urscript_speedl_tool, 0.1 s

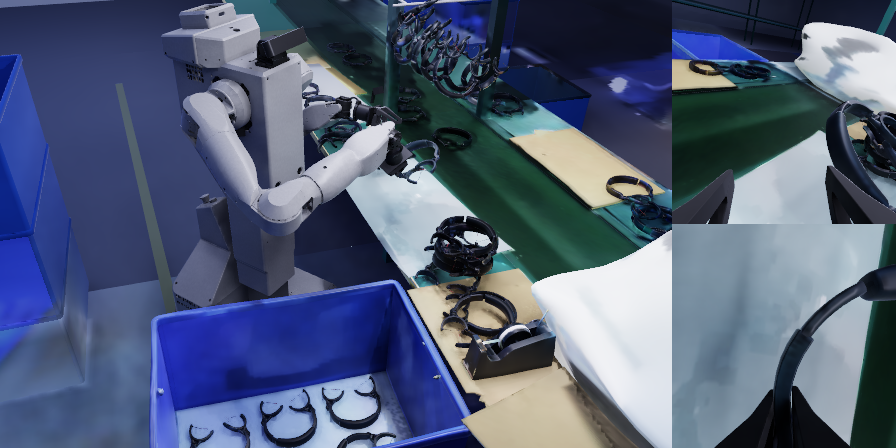R 201 954 1690, 22 86 47, 78 -44 45, 10. L 211 873 1912, 89 6 -45, -42 -26 -87, 57. Camera 1128, 0 56 83, 100 0 0

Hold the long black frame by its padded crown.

speedl(in_tool([-0.094, -0.032, -0.073, -0.41, -0.09, -0.51]), a=5) # right
rq_move(255) # right
speedl(in_tool([-0.045, 0.066, 0.023, -0.39, -0.13, -0.12]), a=5) # left
rq_move(92) # left
